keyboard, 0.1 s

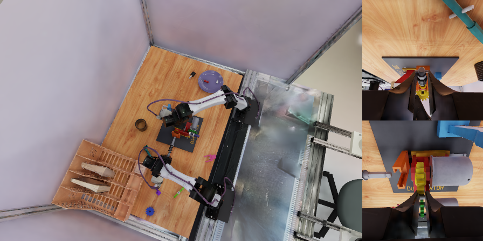R -2 1222 348, -20 98 7, 32 0 95, 12. L -80 1262 168, 9 97 24, -95 1 32, 16. Camera 1349, 0 95 30, 100 0 0

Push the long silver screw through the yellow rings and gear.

R> f3 x12 L> x16
